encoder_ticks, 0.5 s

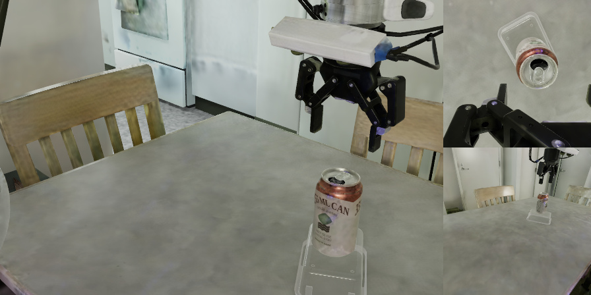R joints 18 8 -21 -122 4 132 -8, 568 -20 228, 3 0 -100, -3 100 0, 88. Camera -35 -377 538, 65 63 -43, 70 -71 0
2254,2145,1812,658,2098,3553,1952,88

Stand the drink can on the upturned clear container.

2259,2160,1806,678,2097,3532,1966,88
